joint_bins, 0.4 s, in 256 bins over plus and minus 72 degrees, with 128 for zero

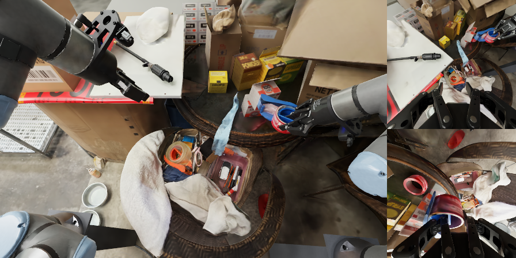R joints -51 -78 -136 -28 102 159, 392 -258 203, 22 45 -87, -89 45 0, 38. L joints -105 -67 -114 -66 79 25, 359 192 375, 33 -29 -90, -68 -74 -1, 65. Camera 35 6 739, 51 7 -86, 8 -100 -3

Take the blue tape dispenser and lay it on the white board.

127 115 146 107 141 89 0 115 103 139 140 124 136 187
